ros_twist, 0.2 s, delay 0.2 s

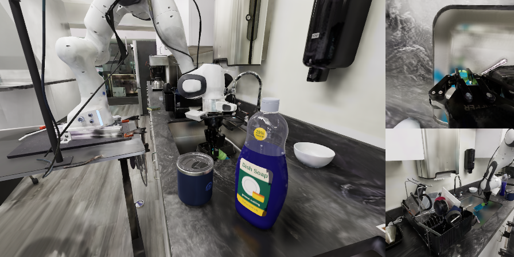R 435 -417 130, -3 -16 -99, 6 99 -16, 28. Camera 89 -971 464, 39 86 -33, 91 -41 0

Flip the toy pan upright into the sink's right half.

twist: {linear: {x: -0.080, y: 0.013, z: -0.095}, angular: {x: -0.05, y: 0.00, z: -0.14}}
gripper: {position: 0.000}
